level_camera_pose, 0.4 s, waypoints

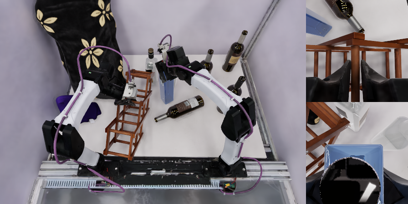R 45 742 581, -38 66 65, 86 0 50, 59. L -107 744 423, 81 59 -7, -21 16 -96, 12. Camera 968, -2 87 49, 100 3 0
R511685395462566565586500550059 L473686356581559493479516404012

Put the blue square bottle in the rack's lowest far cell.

R510676396459561568586500551018 L473687356580559493479516404000
